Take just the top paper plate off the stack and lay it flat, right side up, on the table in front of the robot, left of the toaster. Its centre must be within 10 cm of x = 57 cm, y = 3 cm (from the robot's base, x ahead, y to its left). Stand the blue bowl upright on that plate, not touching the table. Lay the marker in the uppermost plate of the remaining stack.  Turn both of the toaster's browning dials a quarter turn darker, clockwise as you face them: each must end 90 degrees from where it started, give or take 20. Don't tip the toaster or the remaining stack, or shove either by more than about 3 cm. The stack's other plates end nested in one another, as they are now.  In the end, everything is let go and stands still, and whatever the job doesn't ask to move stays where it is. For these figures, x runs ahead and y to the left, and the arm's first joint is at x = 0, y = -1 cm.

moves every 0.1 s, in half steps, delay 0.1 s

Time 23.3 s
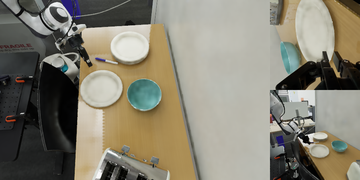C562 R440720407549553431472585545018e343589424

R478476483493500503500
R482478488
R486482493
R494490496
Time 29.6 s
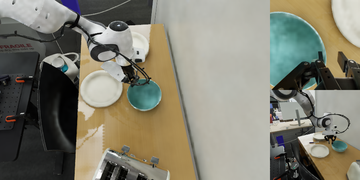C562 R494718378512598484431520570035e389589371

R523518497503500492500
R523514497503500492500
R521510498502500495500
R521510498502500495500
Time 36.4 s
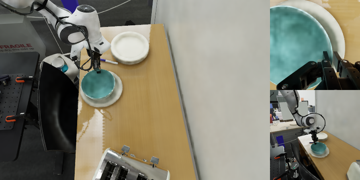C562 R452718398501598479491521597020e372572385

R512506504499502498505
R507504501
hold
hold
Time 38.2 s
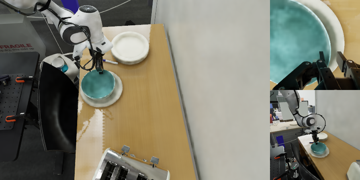C562 R455720399502598479492521597030e373574386

R495500498
R495500498
R497500499
hold
hold
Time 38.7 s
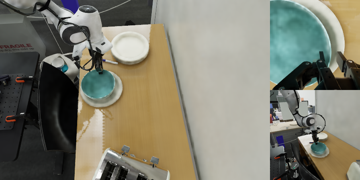C562 R454719398502598479492521597030e373574386

hold
R499490503
R500480504
R500456515503502501500
R500438526504504500500
R504436557511518500500
R509442583520530500500
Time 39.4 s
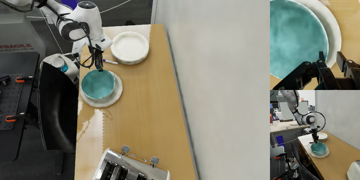C562 R455714401502598480493520598030e371571385

R518468610526542500500
R528490623530548500500
R531508604527542502500
R530518581522534501500
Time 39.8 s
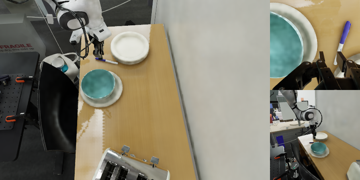C562 R456707415501600492512508599030e368569385

R528524547514522503500
R527524523507514501500
R527520513505510502500
R524518510504506500500
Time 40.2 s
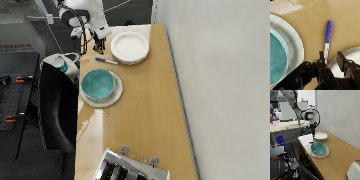C562 R456707422500600498521502598030e369570386

R522516510504506500500
R520516511504504500500
R517516510
R514514507
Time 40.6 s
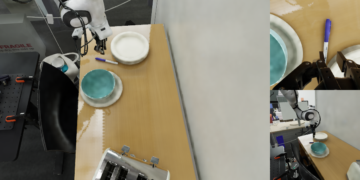C562 R458708423500600499523501597030e371572386

R508508503
R503502503
hold
R498496501
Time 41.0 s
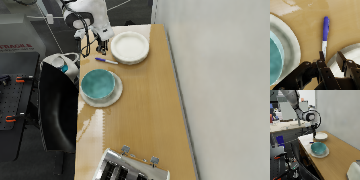C562 R460710423500600500524500597030e372574387

R497496499
R497496497
R497496497
R497496497
R497496497
R497496497
R497496497
R495504498
R491512499500500500500
R483534501500502500500
R477556503500504500500
R474574506
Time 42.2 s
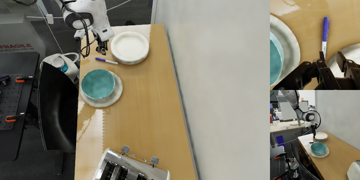C562 R459711424500600500524500597030e373574387

R477580507498506501500
R482570508498506501500
R488560507500506500500
R494550507499506498500
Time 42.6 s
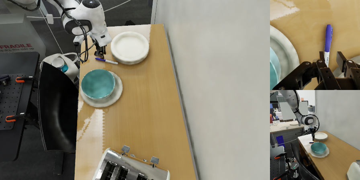C562 R455720424499600500524500597030e375577389

R496544506499506498500
R498534505499506498500
R498532505497506499500
R499530507
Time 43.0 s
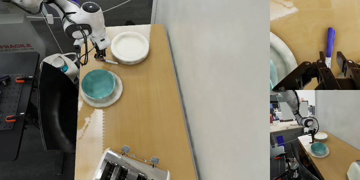C562 R455725424500600500525500597030e376580390

R500530506
R503530507
R503530507
R506528508
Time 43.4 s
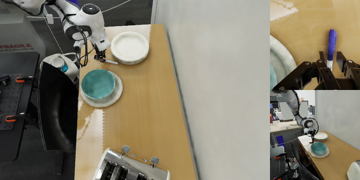C562 R454727424499600500525500597030e377581390

R506524508
R506520510
R506516510
R507514512
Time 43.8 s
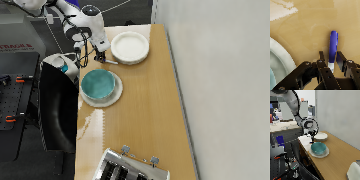C562 R454729423499600500525500597030e377582391

R507514512
R506512510
R506510504500502500469
R504506500500502500469
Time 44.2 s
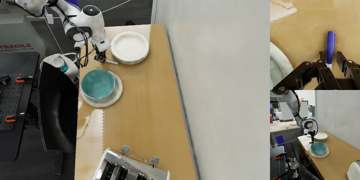C562 R454730425500600500527500596029e378583391

R505502496500500500473
R502498495500500500483
R502498495500500500487
R500498496500500500487
